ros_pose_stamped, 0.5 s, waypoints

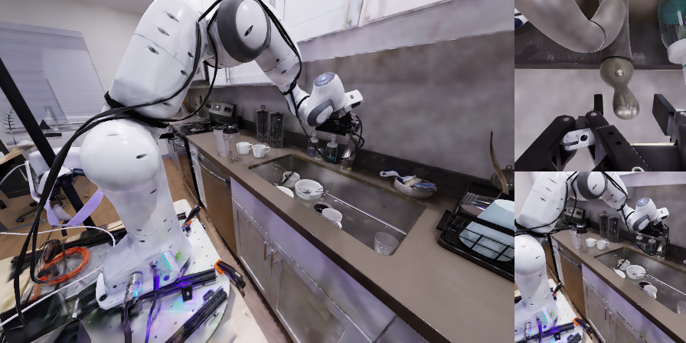R 857 -46 222, 77 -1 -64, 1 100 -1, 51. Camera 29 -416 412, 53 72 -45, 80 -60 -1
pose: {position: {x: 0.8574, y: -0.0464, z: 0.2216}, orientation: {x: 0.005, y: 0.907, z: -0.005, w: 0.422}}
gripper: {position: 0.0514}

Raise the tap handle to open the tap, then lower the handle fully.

pose: {position: {x: 0.8696, y: -0.0483, z: 0.2176}, orientation: {x: 0.010, y: 0.908, z: -0.004, w: 0.418}}
gripper: {position: 0.0117}
